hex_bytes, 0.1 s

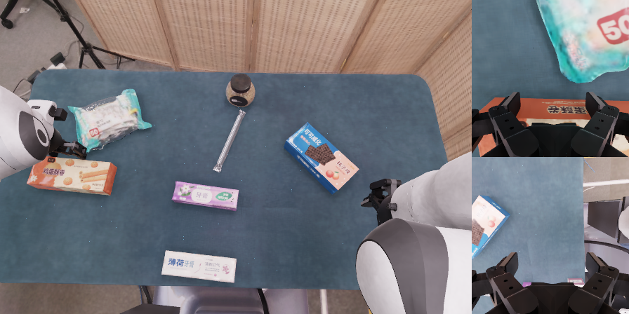R 251 541 60, -3 100 -2, -11 -3 -99, 85. L -504 804 306, -1 100 0, 100 1 -7, 80. Camera 842, 0 94 35, 100 0 0

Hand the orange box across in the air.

8008008008008008000037458028018008008000F1
